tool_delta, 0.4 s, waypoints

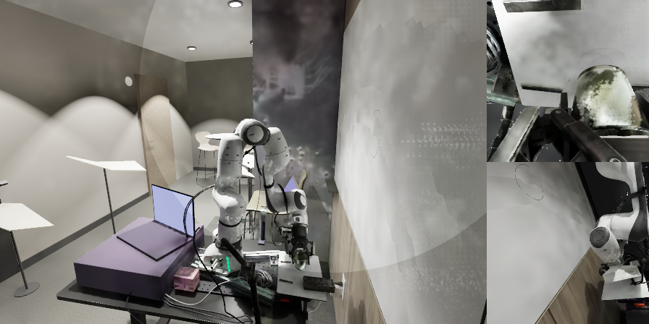R 263 694 969, -6 78 -63, 100 4 -4, 69. Camera 798, 0 22 98, 100 0 0

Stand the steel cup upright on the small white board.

R515497517500501500460
